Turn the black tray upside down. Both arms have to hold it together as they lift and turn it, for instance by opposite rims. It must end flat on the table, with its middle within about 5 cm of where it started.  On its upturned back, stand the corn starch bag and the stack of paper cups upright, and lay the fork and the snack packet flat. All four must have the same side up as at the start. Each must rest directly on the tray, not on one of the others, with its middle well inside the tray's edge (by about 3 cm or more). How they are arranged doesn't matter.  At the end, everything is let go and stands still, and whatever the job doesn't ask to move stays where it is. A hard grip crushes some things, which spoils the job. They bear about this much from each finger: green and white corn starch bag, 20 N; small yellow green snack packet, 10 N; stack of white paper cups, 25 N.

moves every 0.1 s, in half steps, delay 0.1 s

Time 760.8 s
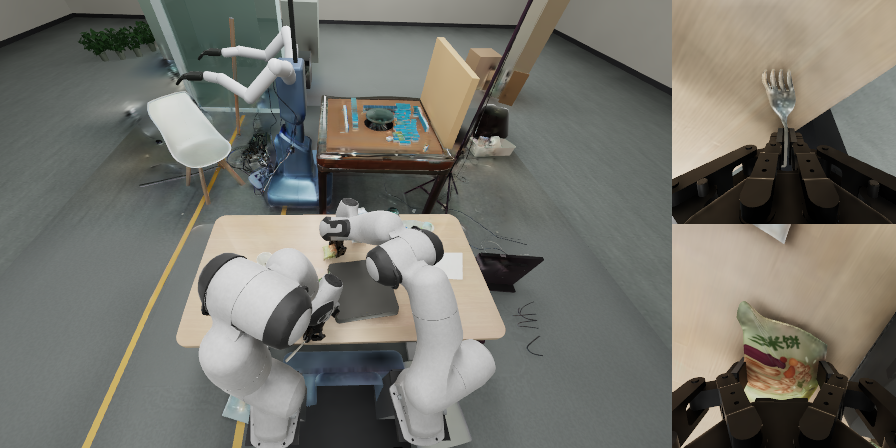C551 R508776428482598490548500412066e555648343 L481772321470590468572500431005e470612296

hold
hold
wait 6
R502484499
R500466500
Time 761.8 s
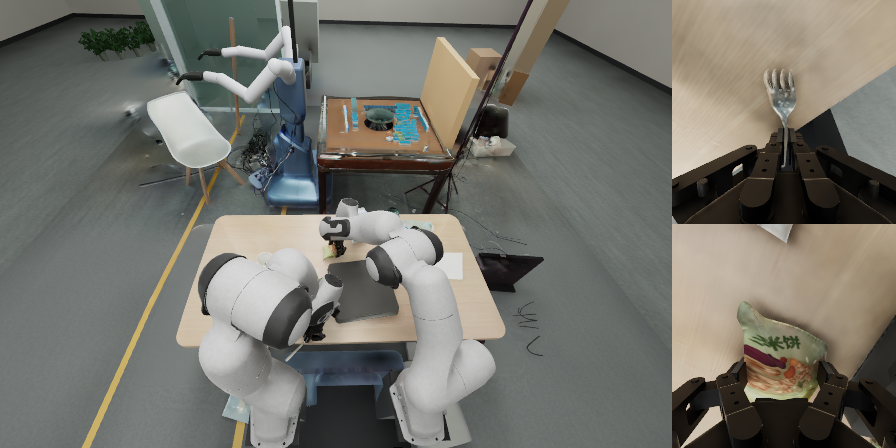C551 R507775428481598490548500412066e555647342 L481772321470590468572500431005e470612296

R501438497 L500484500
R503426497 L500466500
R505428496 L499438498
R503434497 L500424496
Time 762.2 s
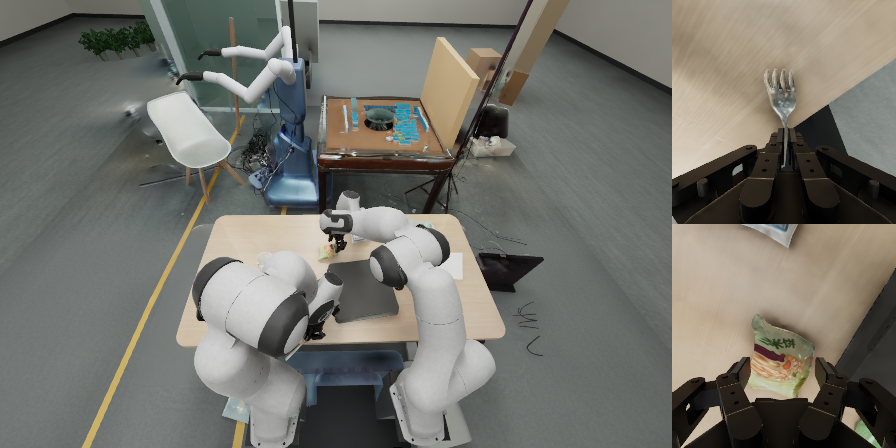C551 R507761428481598490548500412066e557642339 L481767322470590468572500431005e468610289

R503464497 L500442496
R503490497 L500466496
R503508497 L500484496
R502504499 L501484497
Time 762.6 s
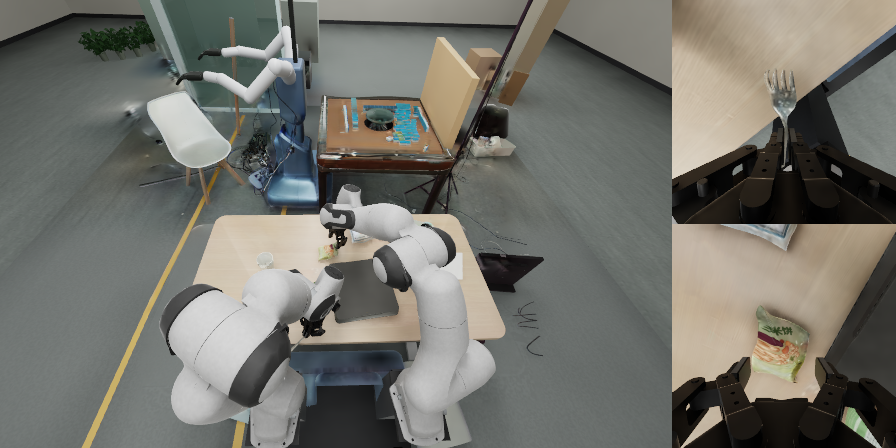C551 R507757428481598489548499412066e558639337 L481758321470590468572500431005e463608277

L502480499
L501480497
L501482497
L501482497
